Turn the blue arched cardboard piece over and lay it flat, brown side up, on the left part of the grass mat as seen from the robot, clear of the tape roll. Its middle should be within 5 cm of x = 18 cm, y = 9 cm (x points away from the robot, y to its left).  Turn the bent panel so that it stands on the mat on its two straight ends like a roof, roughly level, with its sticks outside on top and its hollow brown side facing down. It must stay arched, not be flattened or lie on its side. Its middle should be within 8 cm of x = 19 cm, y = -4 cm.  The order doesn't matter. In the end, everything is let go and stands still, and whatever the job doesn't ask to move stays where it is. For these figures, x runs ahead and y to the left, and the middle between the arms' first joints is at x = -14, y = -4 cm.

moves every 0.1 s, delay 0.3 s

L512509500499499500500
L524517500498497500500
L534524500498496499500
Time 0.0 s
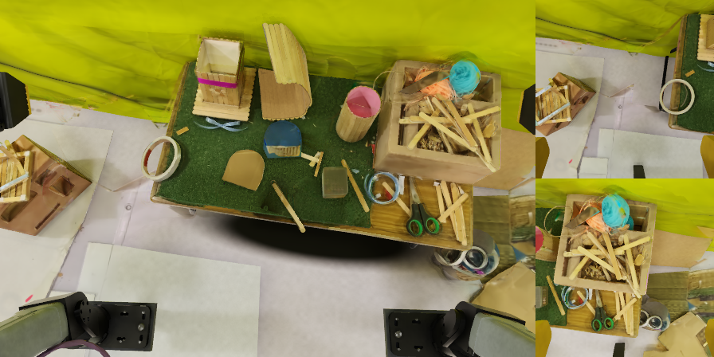C573 R588605302502587549600502493094 L410605308501586551600500499093

L523512500502494499500
L519508502505491500500
L522508503505490500500
L530515503504491500500
L521510503504492499500
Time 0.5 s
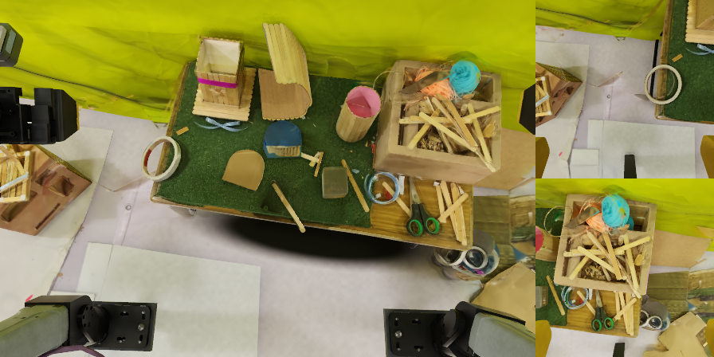C573 R588605302502587549600502493094 L420614307501590544600499498093

L518510504504490499500
L521511505504489499500
L529517504503490499500
L522513504503491499500
L521515506502490499500
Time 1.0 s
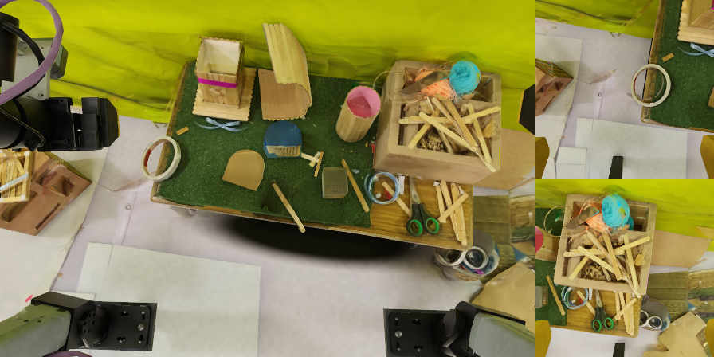C573 R588605302502587549600502493094 L432622307498591542600501502093

L524519507502490499500
L531525506500491499500
L522519505501492499500
L522518506501491499500
L524518506502490499500
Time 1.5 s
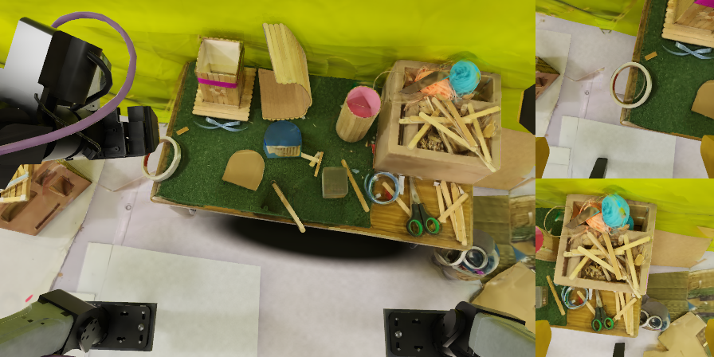C573 R588605302502587549600502493094 L444630306497591541600500506093

L532524505500491500500
L523520504500492500500
L522520504501491500500
L524520504501491500500
L531525503500492500500
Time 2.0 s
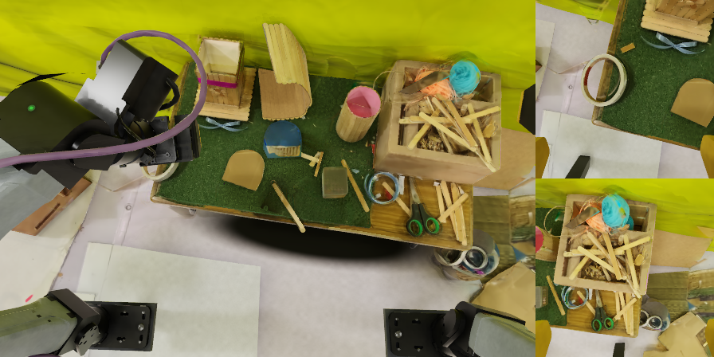C573 R588605302502587549600502493094 L456638306495592538599500511093

L523520503500493500500
L523517504501492499500
L526516505502492499500
L533521505501492500500
L527514506502493499500
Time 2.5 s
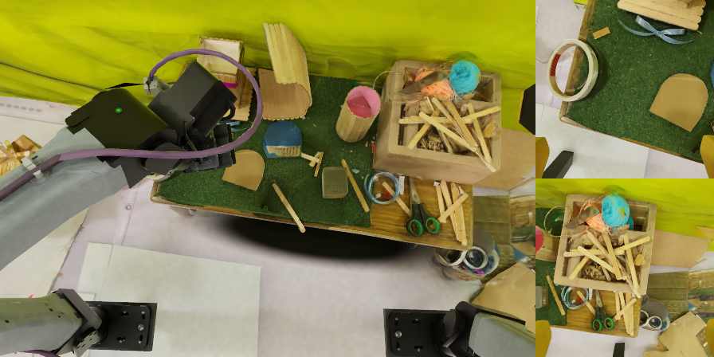C573 R588605302502587549600502493094 L466647306493593535599501517093

L528511509503493498500
L530510511503493498500
L537516511502493498500
L527513508502494499500
L526514508502494499500
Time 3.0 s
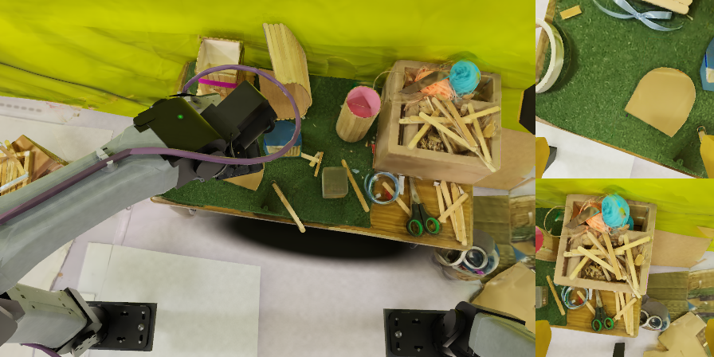C573 R588605302502587549600502493094 L477656306491594532598502522093

L528513510502494499500
L534516512501494499500
L527515509501495500500
L522513507501495500500
L519509506501496500500
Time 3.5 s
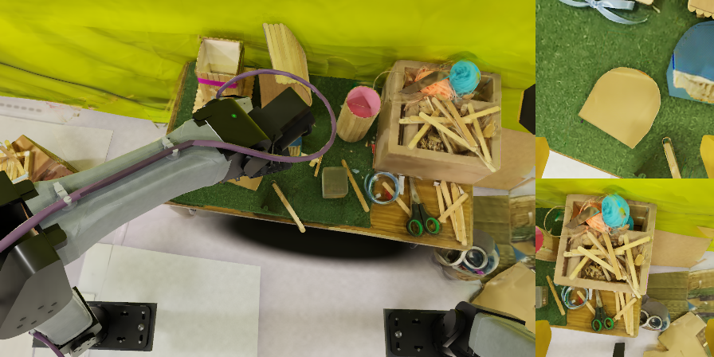C573 R588605302502587549600502493094 L489664308490595531597502526093

L518508506501496500500
L516509504500497501500
L512508502500497501500
L510507502
L509505501
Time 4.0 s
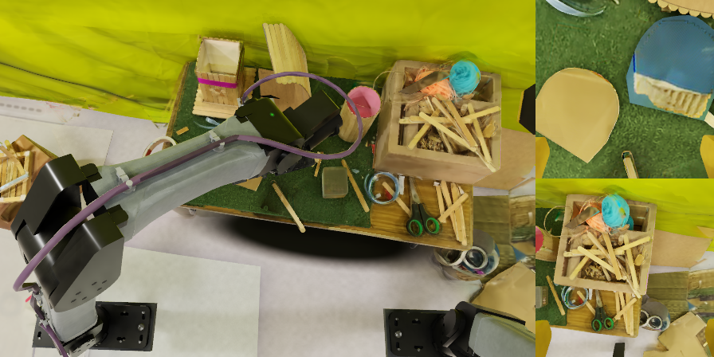C573 R588605302502587549600502493094 L497669311490595530596501529093

L509505502
L509505501
L509506501500498501500
L506505501
L504503500
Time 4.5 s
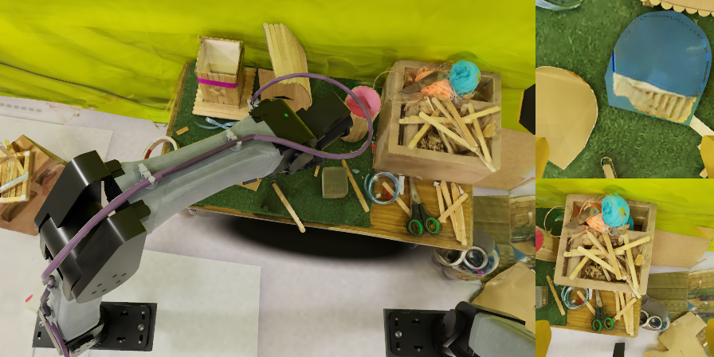C573 R588605302502587549600502493094 L501671311491595530596500530093

L502501500
hold
hold
L501502499
L500502498
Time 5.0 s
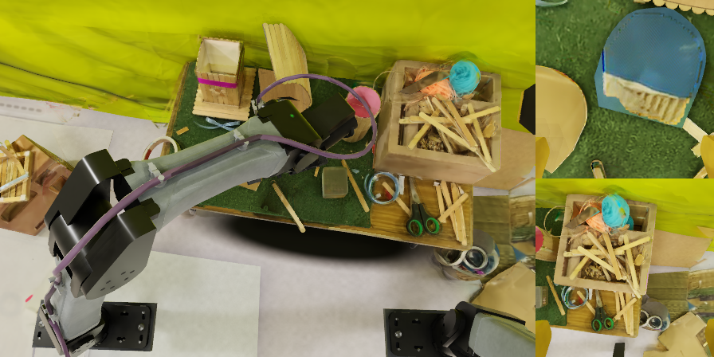C573 R588605302502587549600502493094 L502672312491595530595500530093

L498501498
L497500499
L496500499
L495500499
L496500499
